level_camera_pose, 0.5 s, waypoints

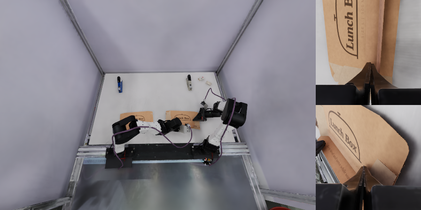R 296 936 388, -81 55 18, 57 82 6, 0. L 132 914 341, 56 71 43, 0 52 -86, 0. Camera 951, 0 87 49, 100 0 0
R574734347419555518557582506000 L533729335556571543500552414000

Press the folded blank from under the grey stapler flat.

R576735350421557522561579513000 L533735332557572540498550413000
